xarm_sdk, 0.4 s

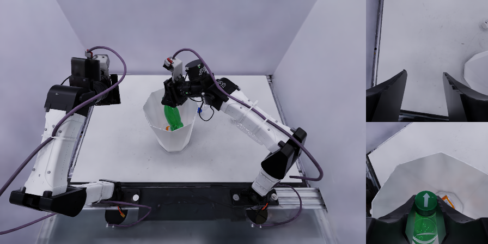R 314 76 319, 34 82 -46, 83 -49 -25, 29. L 310 288 339, 74 12 -66, 10 -99 -6, 57. Camera -111 9 854, 51 0 -86, 0 -100 0
right.set_servo_cartesian([314.0, 75.8, 318.9, -151.3, -58.0, 34.5])
right.set_gripper_position(260)
left.set_servo_cartesian([310.1, 287.9, 339.5, -174.5, -48.6, 1.7])
left.set_gripper_position(516)

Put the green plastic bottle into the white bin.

right.set_servo_cartesian([306.0, 101.7, 247.1, -165.2, -55.9, 54.9])
right.set_gripper_position(0)
left.set_servo_cartesian([310.1, 287.8, 339.4, -174.6, -48.5, 1.8])
left.set_gripper_position(521)
